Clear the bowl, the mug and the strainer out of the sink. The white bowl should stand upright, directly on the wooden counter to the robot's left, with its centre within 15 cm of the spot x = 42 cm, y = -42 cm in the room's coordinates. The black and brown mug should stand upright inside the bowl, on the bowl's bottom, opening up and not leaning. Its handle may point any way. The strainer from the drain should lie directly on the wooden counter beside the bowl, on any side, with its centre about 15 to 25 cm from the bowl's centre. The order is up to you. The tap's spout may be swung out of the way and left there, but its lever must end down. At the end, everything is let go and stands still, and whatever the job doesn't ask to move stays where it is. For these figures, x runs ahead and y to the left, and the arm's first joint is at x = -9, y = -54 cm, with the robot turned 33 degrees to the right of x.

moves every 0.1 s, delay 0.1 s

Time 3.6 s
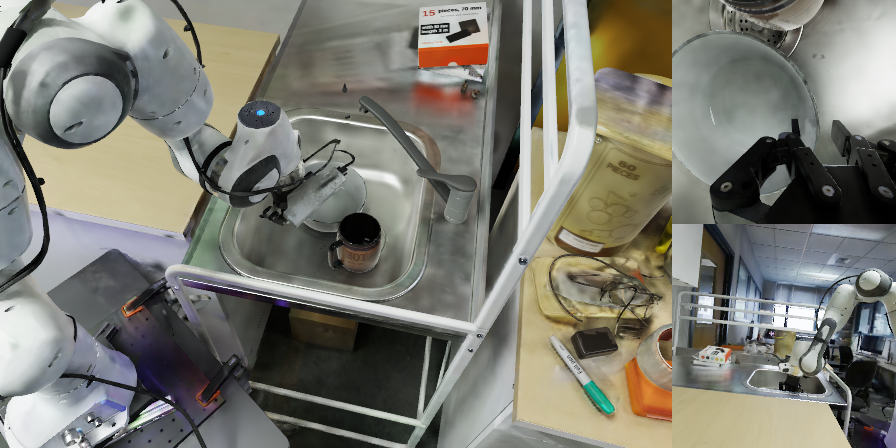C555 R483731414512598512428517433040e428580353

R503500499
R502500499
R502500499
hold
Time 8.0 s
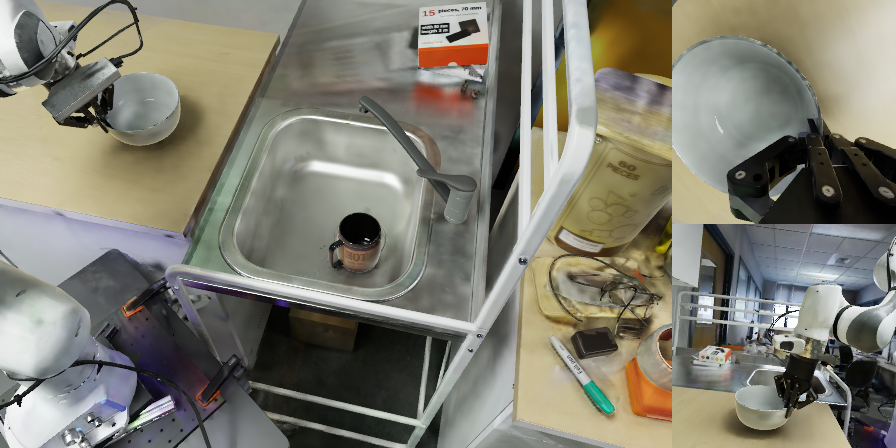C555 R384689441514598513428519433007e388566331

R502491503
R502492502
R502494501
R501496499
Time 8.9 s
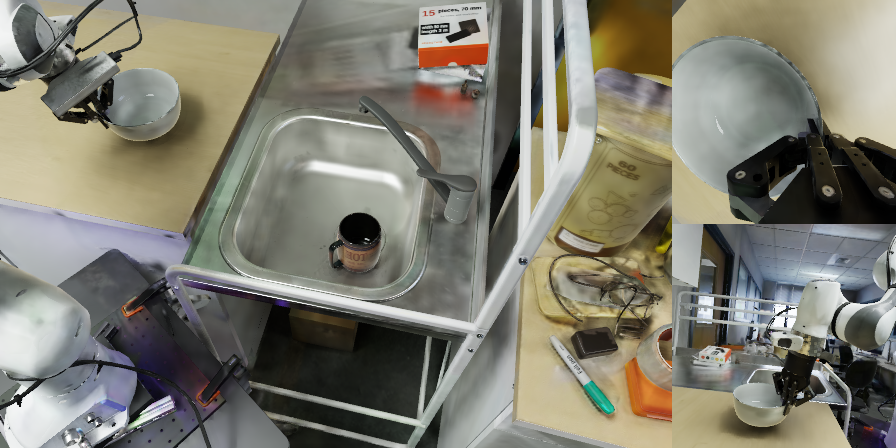C555 R384687442515598513428520434007e388566331

R500500498
R500501498
R501501498
R501501498
hold
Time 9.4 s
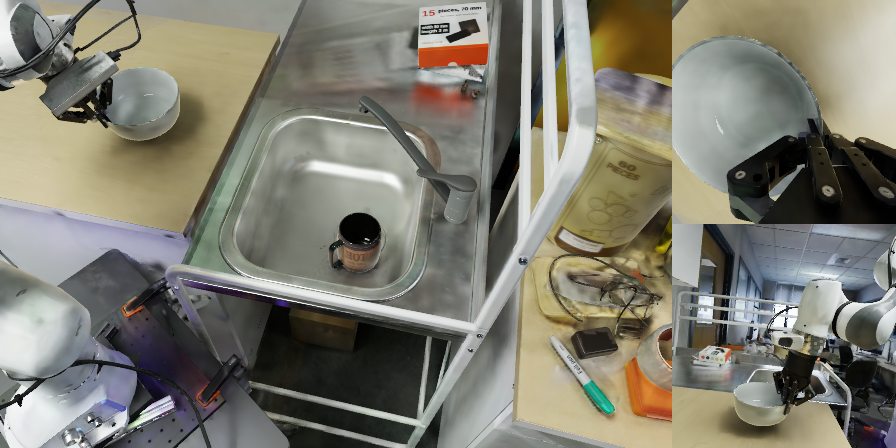C555 R384687442515598513428520434007e388566331

hold
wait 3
R499509501
R499519501
R499522501
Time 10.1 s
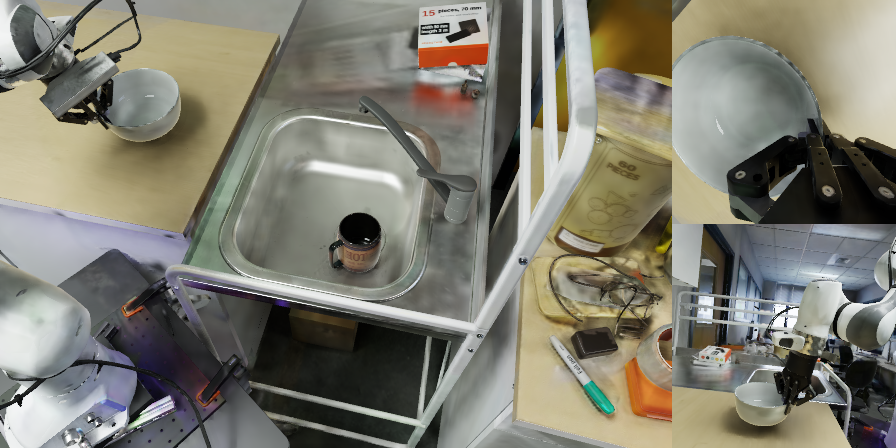C555 R385688441516598513428521434007e388566331

R498524503
R497519505
R496513507
R497509508
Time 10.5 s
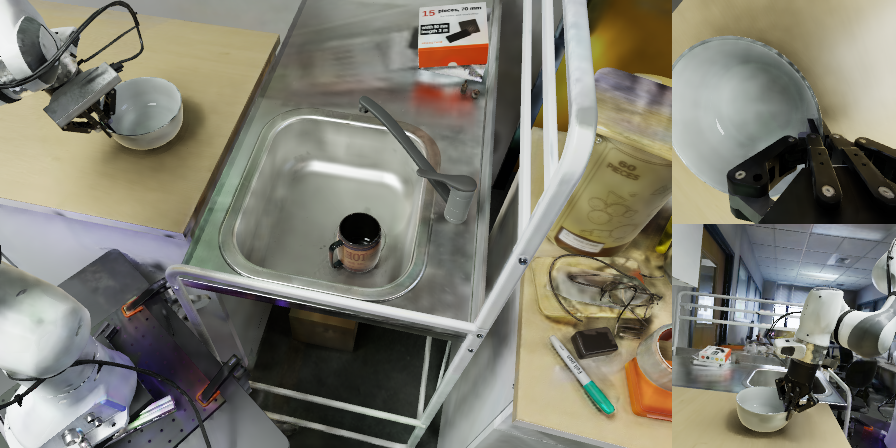C555 R385692440516598513428521434007e389566332

R497506508
R498505508
R498505507
R498505506
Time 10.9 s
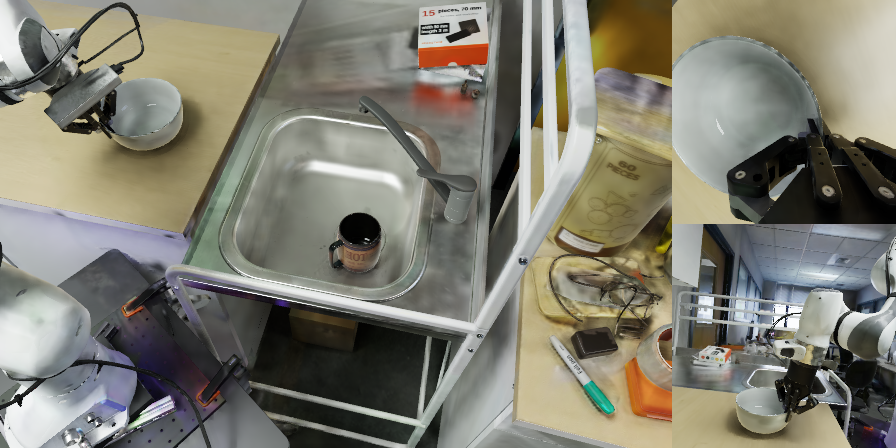C555 R385693441516598514428521434007e390566334

R499504505
R499502504
R499501503
R499501501
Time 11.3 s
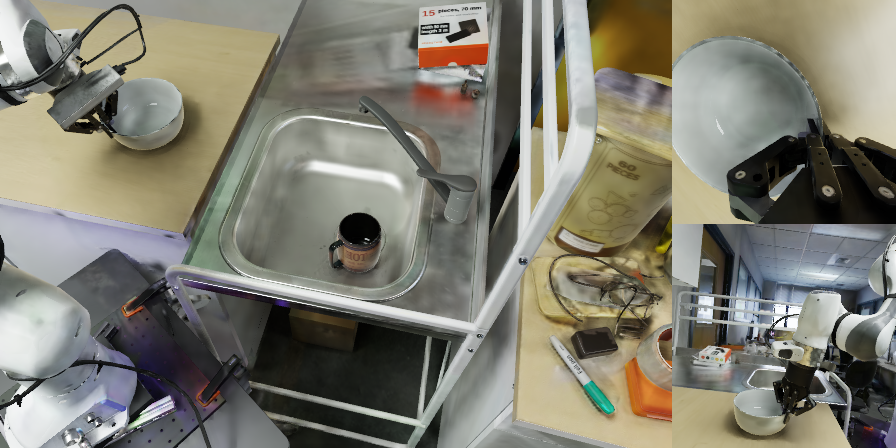C555 R385694442515598514428521434007e390566335

hold
hold
R499501498
R499501498
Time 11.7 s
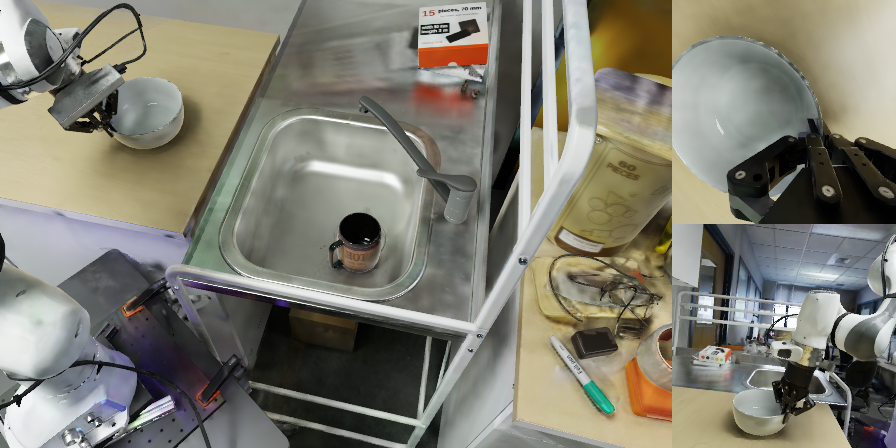C555 R384694442515598514428521434007e390566335

R499501498
R499501498
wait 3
R500501499499500500530
R500501499499500500530
R500501498499500500528
R501501499499500500519
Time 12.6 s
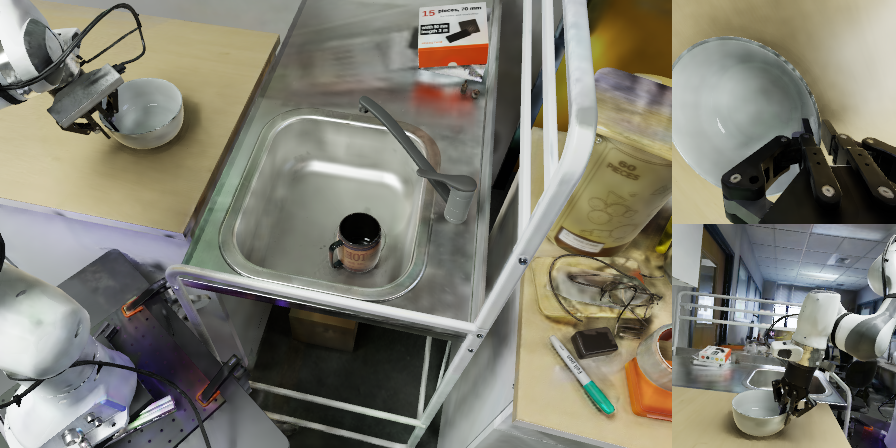C555 R384694442515598514428521433028e390566335

R499485496499500500509
R497470494
R502456490500503501500
R508446486500504501500
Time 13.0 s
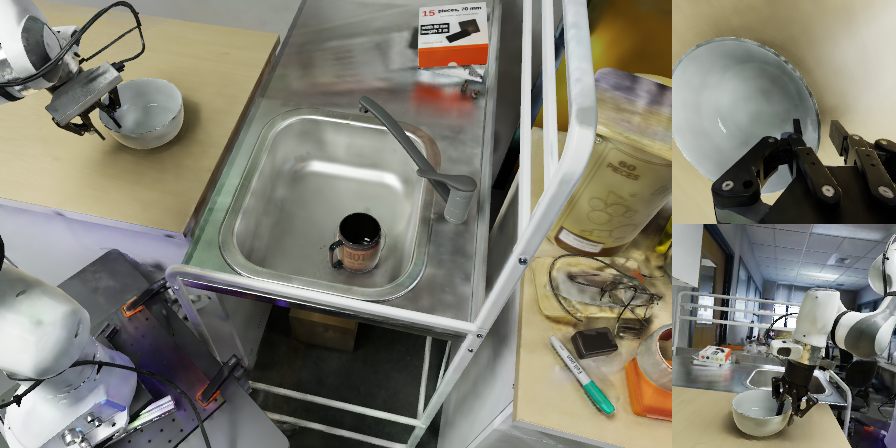C555 R384690442515598513427520435037e389566332

R531455480500510502500
R551468476500515503500
R572484471500521505500
R584495468500524507500
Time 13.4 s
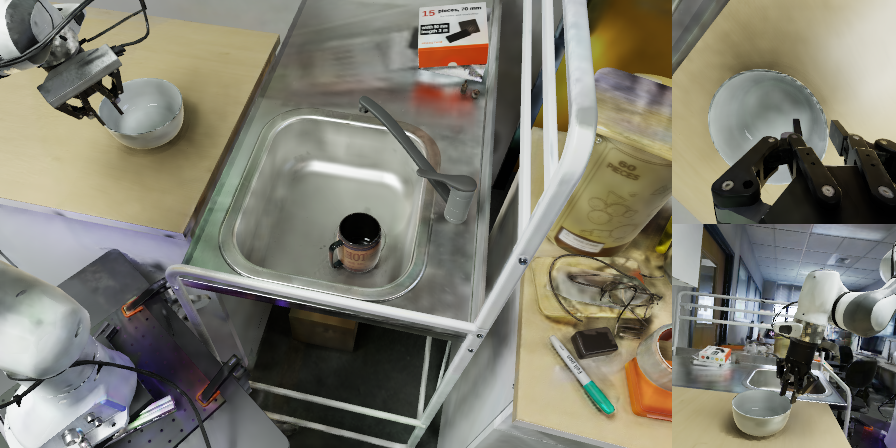C555 R399679437515598510415518450037e387565324

R589503466500527508500
R589506466500527508500
R586510466500528508500
R584513468501528508500
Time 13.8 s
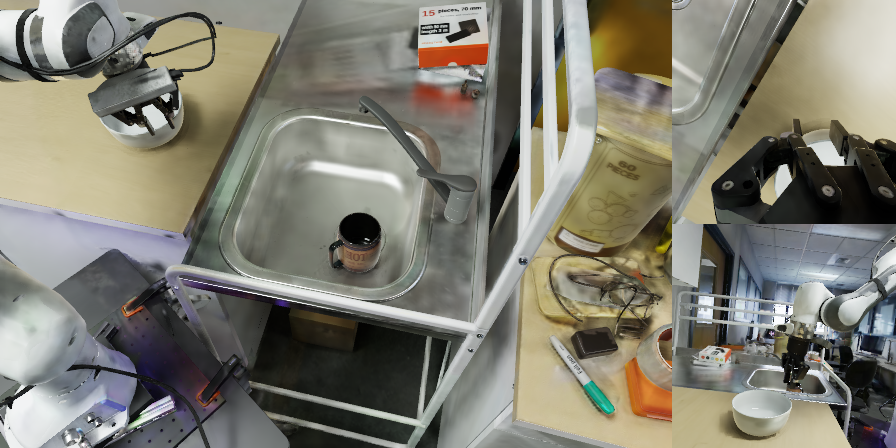C555 R424681429512599506404513474037e389565322

R582518470501529509500
R581523473501529509500
R581527477502530509500
R582529481502530508500
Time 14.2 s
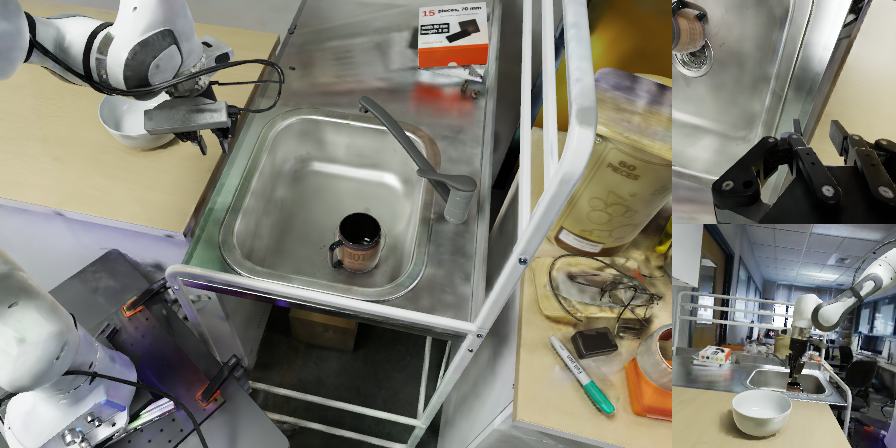C555 R453688417506600502400505507037e397565326

R583530484502531508500
R585530485502531508500
R586530486502531508500
R588530486502531508500
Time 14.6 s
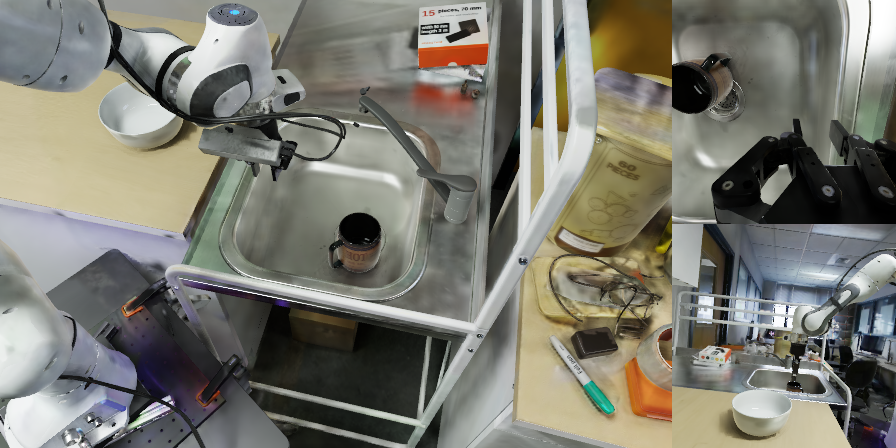C555 R475695410500600502406500534037e408567333

R585531486502528507500
R582532486502525507500
R567529489502517505500
R554525492501511504500
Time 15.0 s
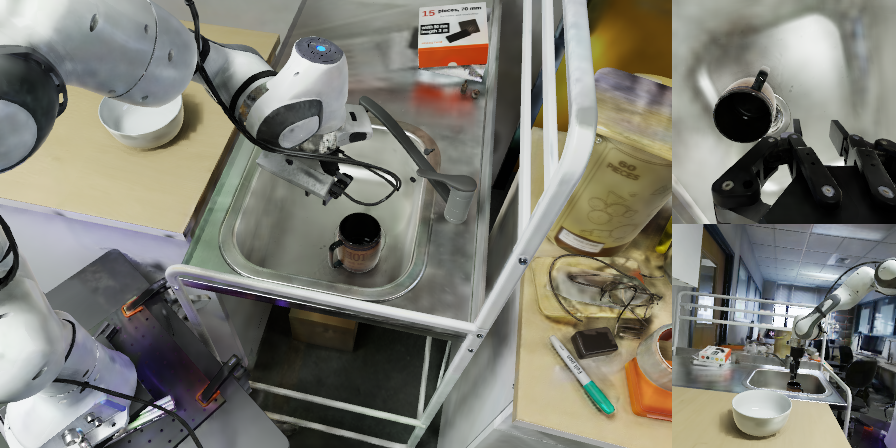C555 R501704402496600503419495558037e423573340

R532516498501505503500
R517508503502502502500
R506501505
R502498504
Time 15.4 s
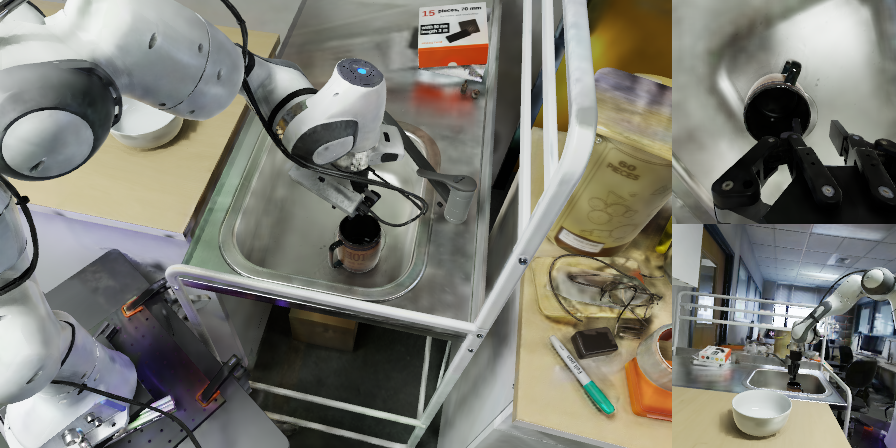C555 R507708401495600503421494561037e429576342

R501497503
R500497502
R500498501
hold
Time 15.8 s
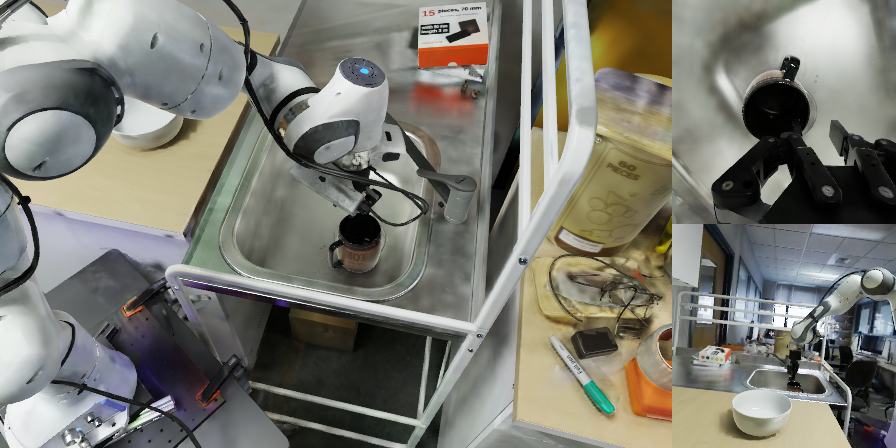C555 R508707402494600505421493561037e430576342

hold
hold
hold
hold
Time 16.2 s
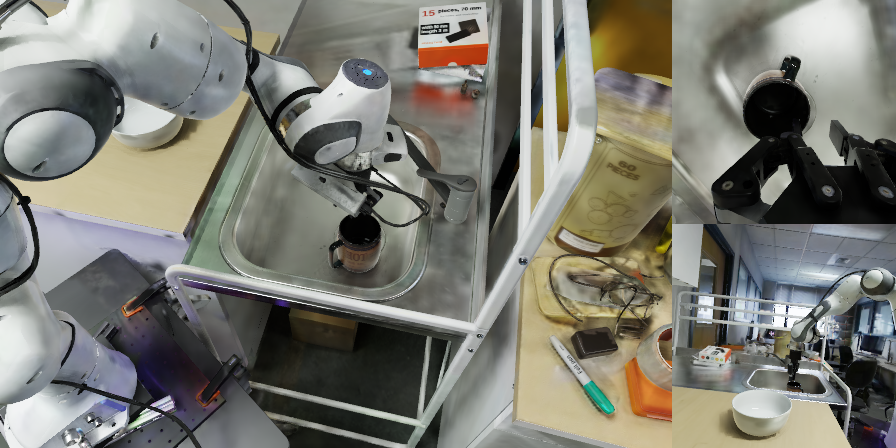C555 R508707401494600505421492560037e430576342

hold
hold
hold
hold
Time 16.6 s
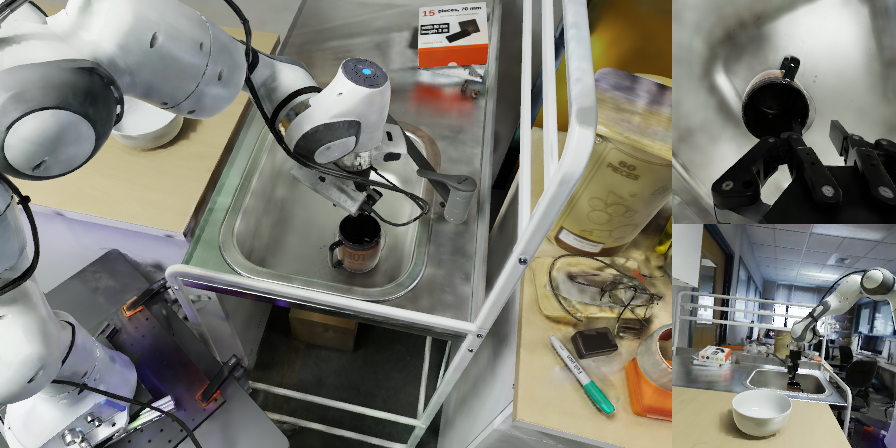C555 R507708401493600505421492560037e431577343

R499512499
R497524497
R497533498
R498539499
R499536501
R500531502
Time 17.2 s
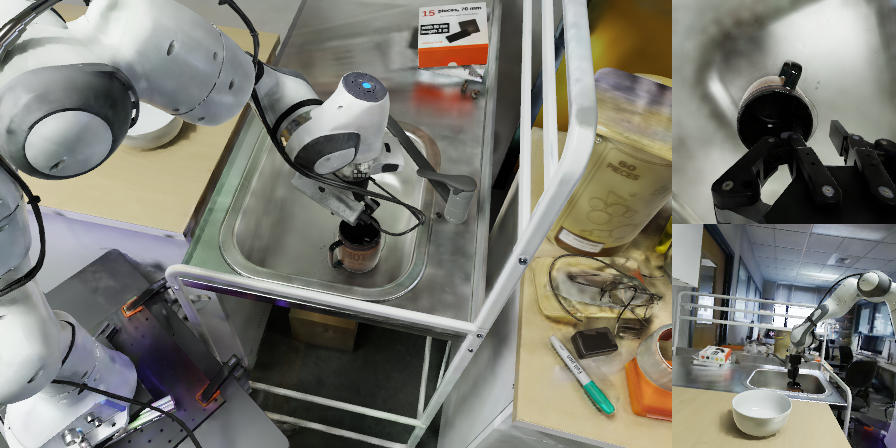C555 R506716401492600504421492560037e433579345

R500520503
R501511503
R501505503
R501502503
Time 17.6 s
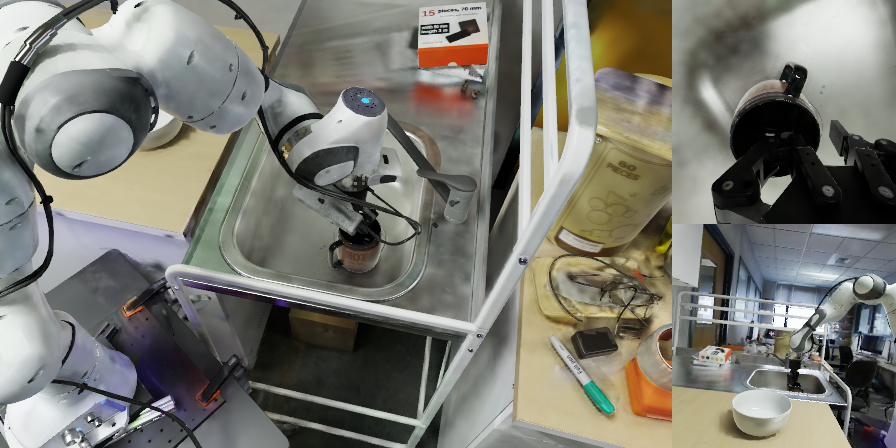C555 R506721400492600503421492560037e435581347

R501502503
R501502503
R500502502
R499502501
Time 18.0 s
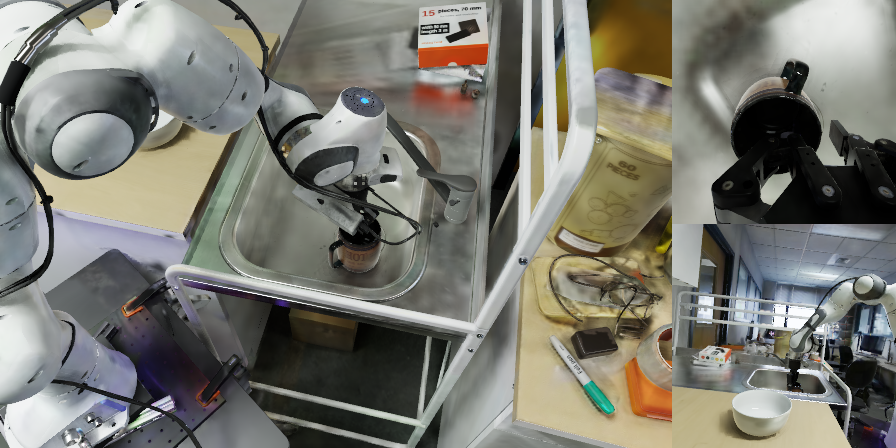C555 R507721401494600504421492560037e435581347

R498502500
hold
hold
hold
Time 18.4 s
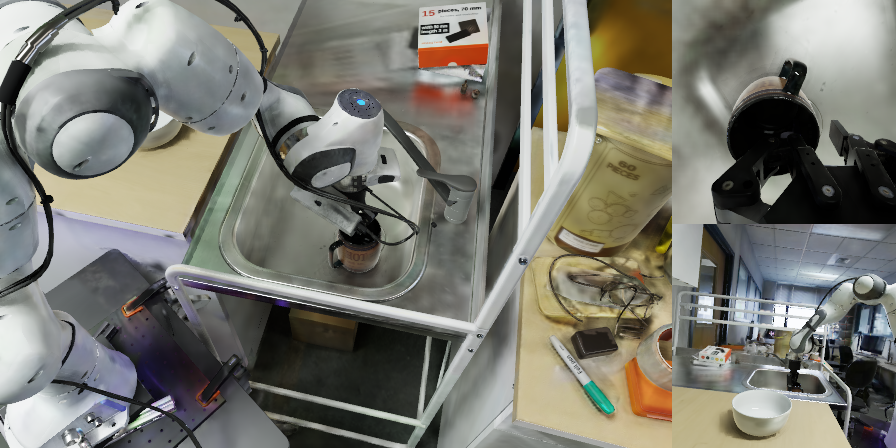C555 R506722401494600505420492560037e435581347

hold
hold
R501499500500500500464
R501498500500500500464
R500499500500500500467
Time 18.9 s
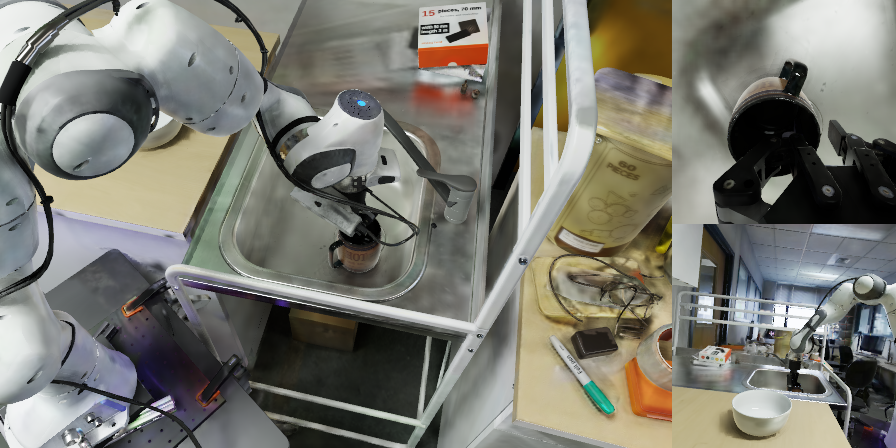C555 R506722401494600505421492560023e435581347

R500499500499500500477
R500499500499500500488
R500499501499500500493
R500499501499500500493
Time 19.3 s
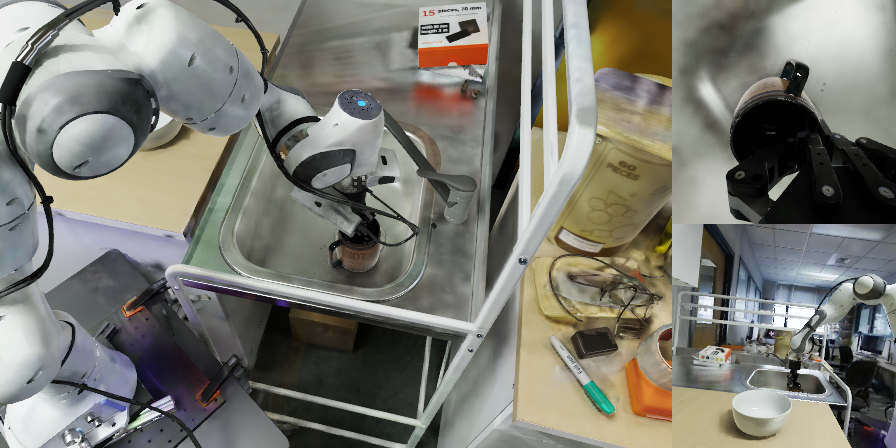C555 R506721401494600505421492560008e435581346

R500499501499500500493
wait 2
R500486501
R499474501
R490455505
R481438508
R465427514
R452422518
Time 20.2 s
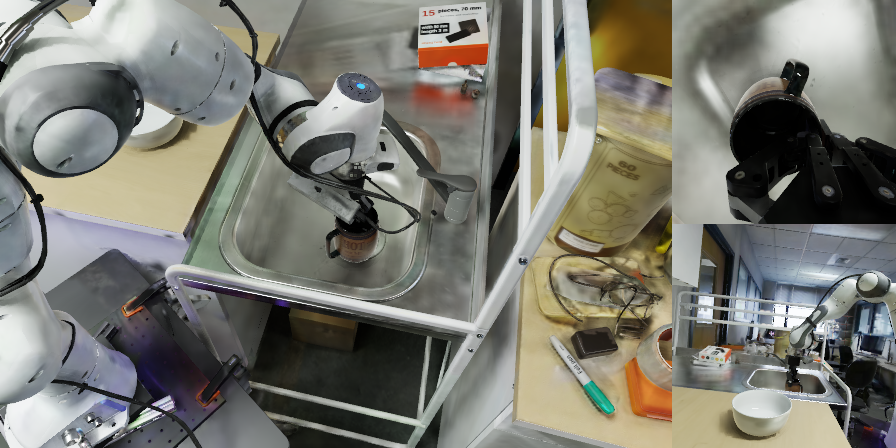C555 R503710405493600505420491559008e429577344

R440424520
R434429519
R431435520
R431441520
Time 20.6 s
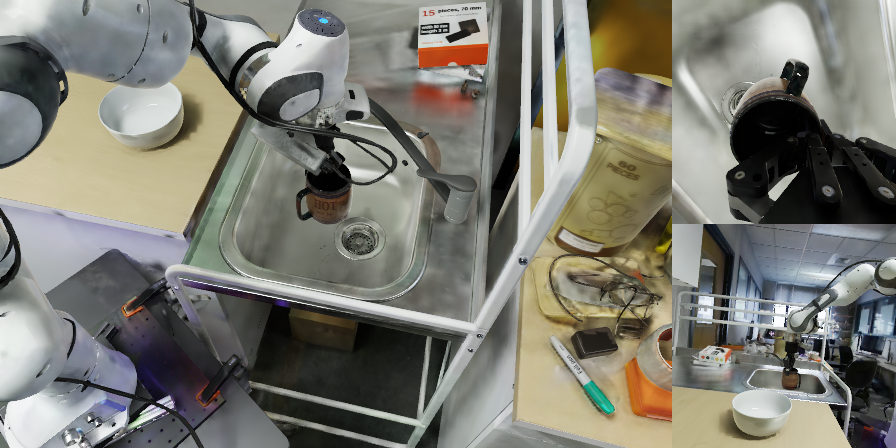C555 R483688417492600505420491559008e414569337

R430447522
R430452524499502498493
R429458527
R428462530500503499493
